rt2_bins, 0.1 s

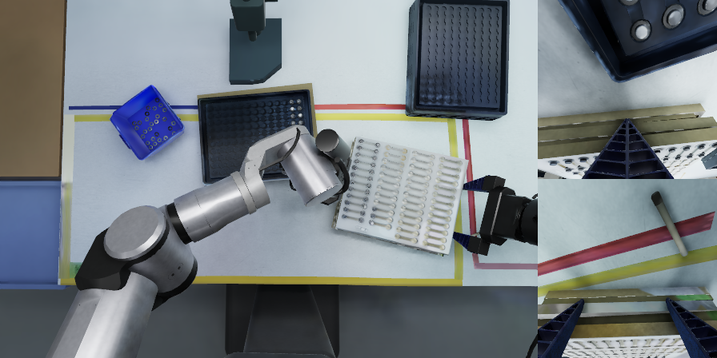R 259 -417 30, 8 33 -94, -97 26 0, 103. L 330 -155 25, -4 -37 -93, 96 -27 7, 0. Camera 300 5 765, 4 3 -100, 0 -100 -3

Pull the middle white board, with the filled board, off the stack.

0 127 126 128 128 128 128 0 129 131 127 128 128 128 255
